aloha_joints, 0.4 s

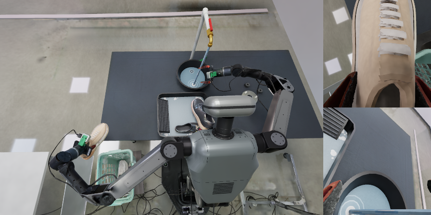R joints 36 140 -76 12 -29 -64, 510 -37 277, 21 85 -49, 79 14 59, 90. L joints -63 53 -92 -10 91 63, 69 724 234, 42 -14 -89, -43 -90 -6, 54. Camera -67 288 1166, 36 -2 -93, -6 -100 0
[-1.102, 0.919, -1.600, -0.170, 1.591, 1.108, 0.59, 0.624, 2.447, -1.319, 0.213, -0.499, -1.122, 0.99]

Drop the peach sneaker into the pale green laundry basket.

[-1.358, 0.478, -1.999, -0.168, 1.582, 1.274, 0.15, 0.624, 2.447, -1.319, 0.213, -0.499, -1.122, 1.00]
